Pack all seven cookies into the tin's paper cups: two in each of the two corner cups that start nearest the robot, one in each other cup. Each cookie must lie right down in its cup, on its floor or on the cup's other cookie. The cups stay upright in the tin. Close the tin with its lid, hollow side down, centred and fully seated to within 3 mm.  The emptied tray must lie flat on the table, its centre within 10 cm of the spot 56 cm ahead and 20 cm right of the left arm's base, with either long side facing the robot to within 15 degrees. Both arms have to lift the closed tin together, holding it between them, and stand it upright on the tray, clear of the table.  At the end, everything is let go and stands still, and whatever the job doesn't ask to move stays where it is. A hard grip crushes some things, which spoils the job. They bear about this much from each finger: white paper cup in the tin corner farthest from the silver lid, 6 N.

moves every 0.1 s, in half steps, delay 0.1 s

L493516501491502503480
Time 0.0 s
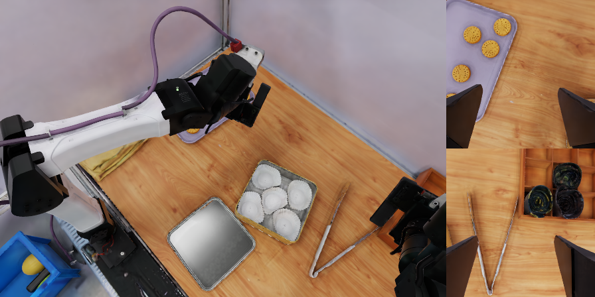C565 R593626271562557554574482435086 L512636346541557571585504448087

L484530504484502507480
L464560523470500512485
L445586541461496518500
L431602558453494520500
L428602563450492520500
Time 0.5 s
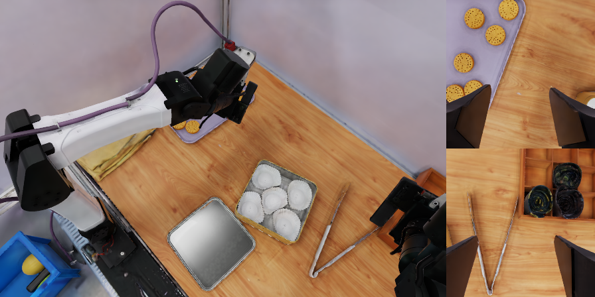C565 R593626271562557554574482435086 L505646351535569563586503449067

L432590565451494519500
L433584566453494517500
L435582562454494516500
L434582561456494517500
L444568554461496515500
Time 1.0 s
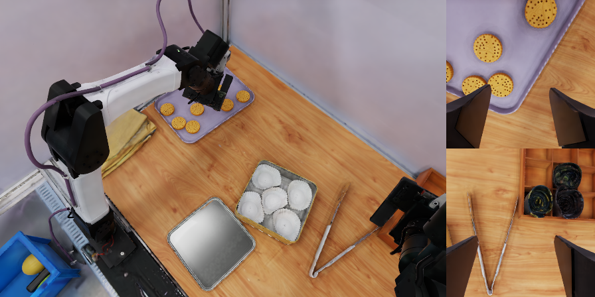C565 R593626271562557554574482435086 L490667366518589542591501459067

L454554550470496512500
L472532538480500505500
L487514529489500503500
L497498517
L504490510
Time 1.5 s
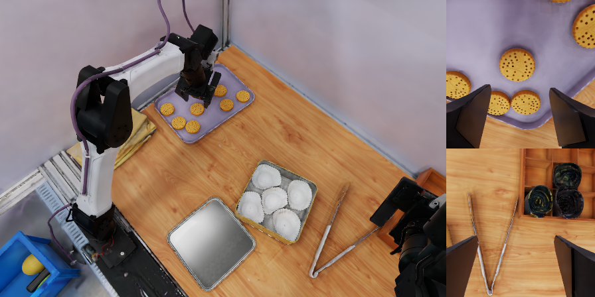C565 R593626271562557554574482435086 L481678376510596528593501464067

L503488503
L503488503
L503490503
L504488504
L504490504
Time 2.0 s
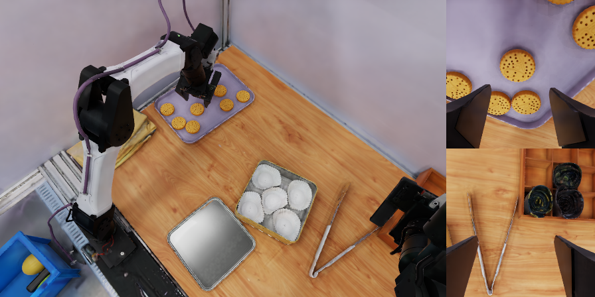C565 R593626271562557554574482435086 L482678376510596527593501464067

L501494504
hold
L499504499
hold
hold
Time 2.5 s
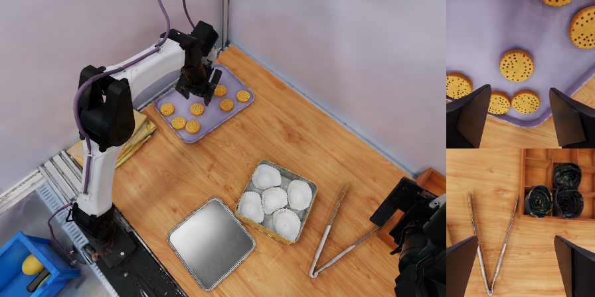C565 R593626271562557554574482435086 L482677377510596527593500463067

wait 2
L503508509504500499500
L504518516507498496500
L500542517507498496500
L495568515506498497500
L490576501500498500500
L493570498499498501500
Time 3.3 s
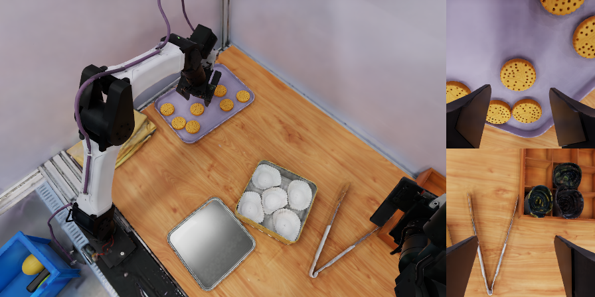C565 R593626271562557554574482435086 L482681378511595529593500464067

L496552496
L497538494499500501500
L497526494
L497520494
L497518494
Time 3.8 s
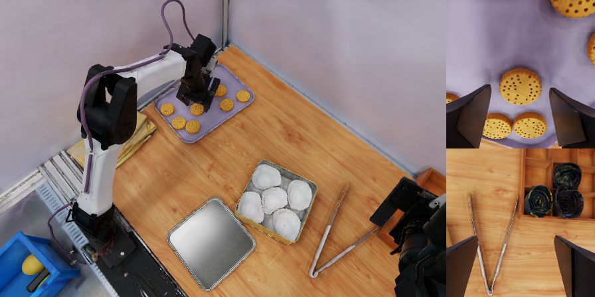C565 R593626271562557554574482435086 L481688378510596528593500464067

L497516494
L497516494
L496516493
L496516493
L497512494
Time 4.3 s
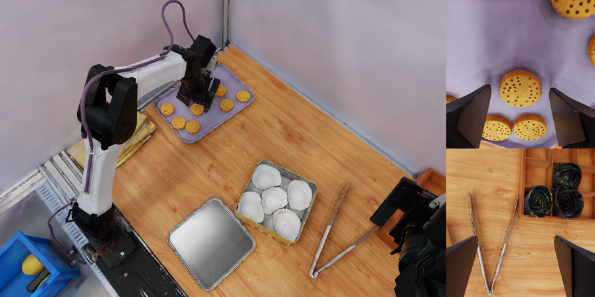C565 R593626271562557554574482435086 L481689378510596527593500464067

hold
hold
hold
hold
hold
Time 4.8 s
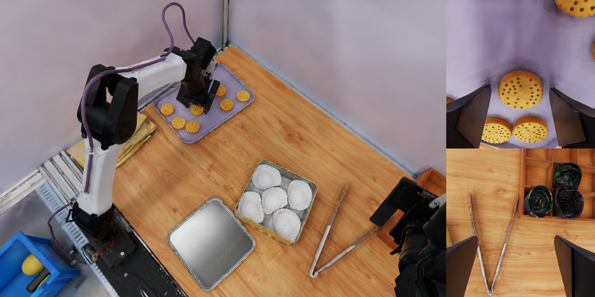C565 R593626271562557554574482435086 L481690377510596527593500464067

hold
L499500499500500500472
L499498499500500500472
L499498499500500500480
L500498500500500500492
L500498500500500500492
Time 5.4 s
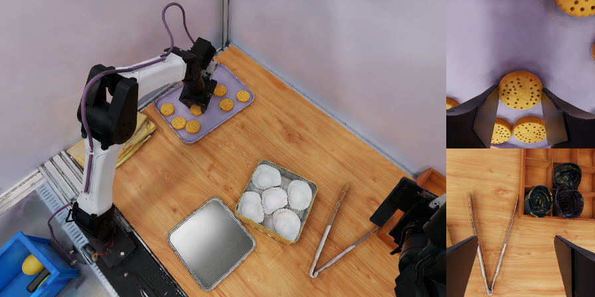C565 R593626271562557554574482435086 L481690377510596527593500464048

L500498500500500500492
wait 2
L499462499
L499424499503500497490
L497382489500500500490
L499340487501502499490
L525338451503512494490
L546358409500524492490
L579400369499536490490
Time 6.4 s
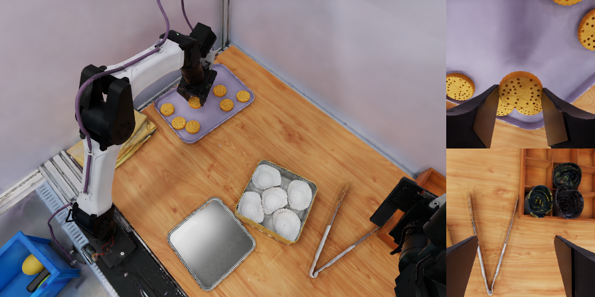C565 R593626271562557554574482435086 L481676375510596526593501463048

L608440353497544489490
L611472341493546490490
L601484342490544493490
L595474348493542490490
L597458352496540487490
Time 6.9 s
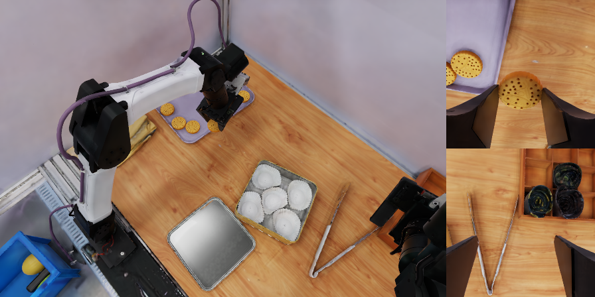C565 R593626271562557554574482435086 L499671347517597516579497439048

L597448349496540484490
L598446348496540484490
L595450345495540486490
L597452347493540487490
L602456350492540486490
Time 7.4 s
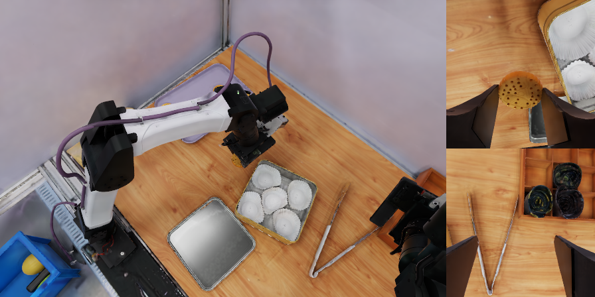C565 R593626271562557554574482435086 L517668318523597507557492418048

L604470351490540487490
L597498352489538491490
L588514352489538497490
L576516374490532496490
L569508393492528494490
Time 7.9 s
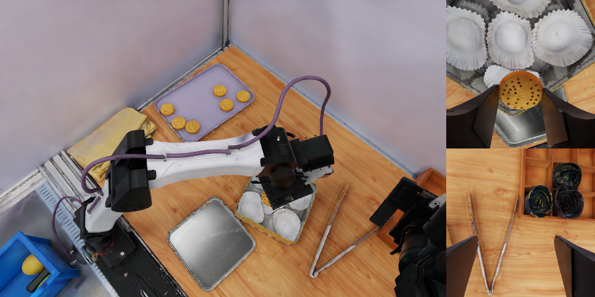C565 R593626271562557554574482435086 L537667289530595496531487406048

L548502426493518496490
L536494451494512494490
L520490472496506496490
L509486483496504496490
L507482487496504496490
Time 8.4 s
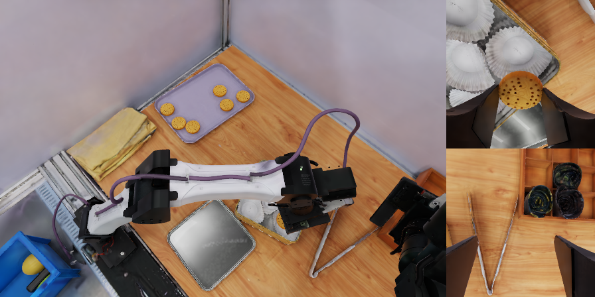C565 R593626271562557554574482435086 L544671278530595492521485403048

L509482489496504496490
L509482489
L509482489
L507486490
L503494492
L499500493
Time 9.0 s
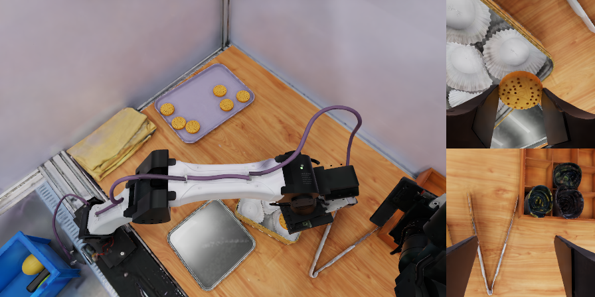C565 R593626271562557554574482435086 L545668277532594490520483404048

L499502496
hold
hold
hold
hold
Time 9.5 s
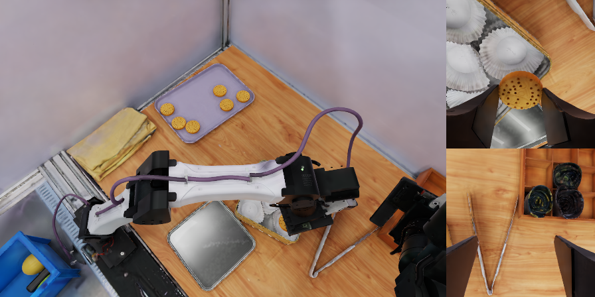C565 R593626271562557554574482435086 L545669276532594489519482403048

hold
L510506502502498496490
L518514502502498493490
L523538503502498493490
L524560502502498493490
L513578502501498499490
L503582500500498503490
L500568500
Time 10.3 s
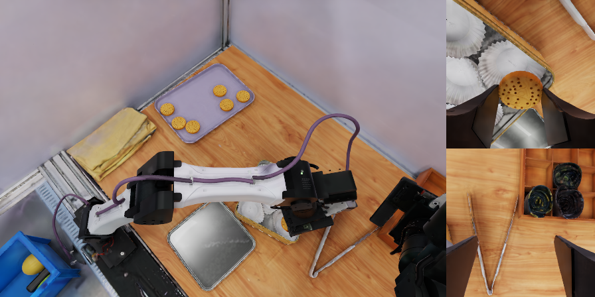C565 R593626271562557554574482435086 L547675277534593489519482403048

L499554501501498501490
L499544501
L499540501
L496538501
L492536500501498504490
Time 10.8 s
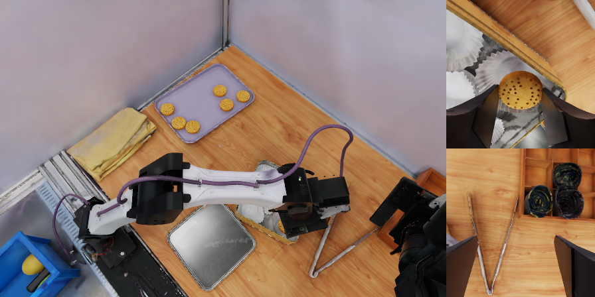C565 R593626271562557554574482435086 L547682276533594489519482403048

L493526501
L493522501
L494520500
L496516501
L496516501
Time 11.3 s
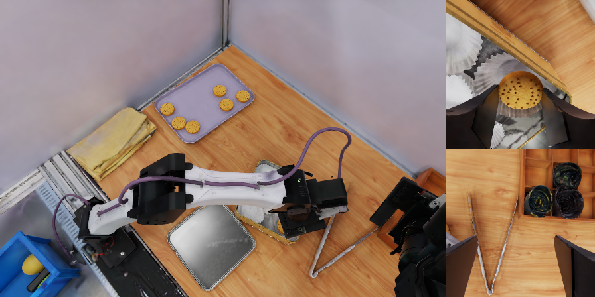C565 R593626271562557554574482435086 L547684276532594489519482403048

L496516501
L496516501
L494512503
L496508501
L497504503
hold
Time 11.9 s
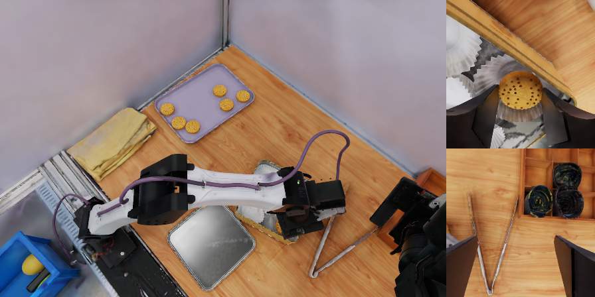C565 R593626271562557554574482435086 L546686276532594489519483403048

hold
hold
hold
hold
L500496500499500499514
L500496500499500499506
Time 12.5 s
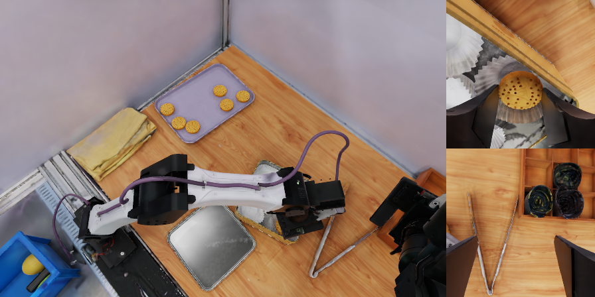C565 R593626271562557554574482435086 L546686277532594490520483403048

hold
L500494500
L501494499
L501494499
L503494500
L503466500
L501438499500502497500
L499398501
